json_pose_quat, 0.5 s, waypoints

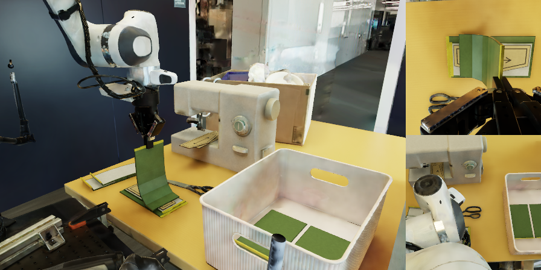R 494 138 181, -1 -2 -100, -10 99 -2, 3. Camera 73 -566 493, 63 70 -33, 75 -66 0
{"arm": {"position": [0.494, 0.138, 0.181], "rotation": [0.004, 0.049, -0.999, 0.012], "gripper": 0.003}}

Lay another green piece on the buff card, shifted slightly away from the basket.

{"arm": {"position": [0.492, 0.197, 0.111], "rotation": [0.001, 0.047, -0.999, -0.001], "gripper": 0.000}}
